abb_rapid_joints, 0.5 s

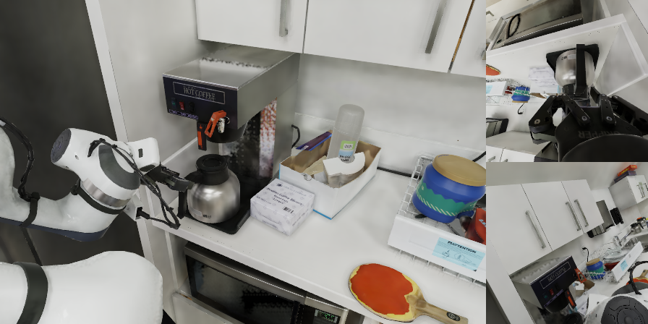R joints -46 -51 107 -143 4 180 71, 404 420 177, 76 1 -65, -1 100 1, 58. Camera -6 -202 703, 61 58 -54, 69 -72 0
MoveAbsJ [-46.4,-51.5,106.9,-143.4,4.0,179.5,71.5], vmax, fine, tool0;
g_MoveTo 57.8;

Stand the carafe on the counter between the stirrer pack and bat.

MoveAbsJ [-57.9,-55.8,113.4,-137.3,3.8,184.1,71.3], vmax, fine, tool0;
g_MoveTo 58.2;
